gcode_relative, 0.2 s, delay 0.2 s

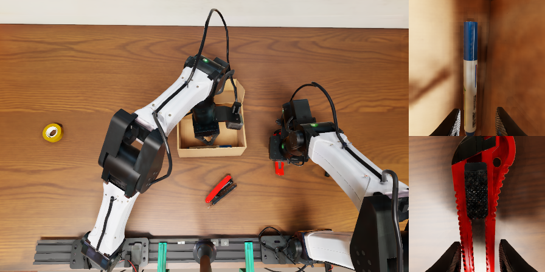R 267 -228 36, 11 -2 -99, -7 -100 1, 27. L 305 -14 69, -35 -15 -92, -93 -3 36, 26. Camera 64 27 788, 33 -4 -94, -2 -100 3

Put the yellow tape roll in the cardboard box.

T1 G91 G1 X1.3 Y0.0 Z9.5 A-0.3 B-0.2 C2.6 S0.0
T2 G91 G1 X0.7 Y4.1 Z19.0 A0.7 B-0.5 C3.0 S25.2
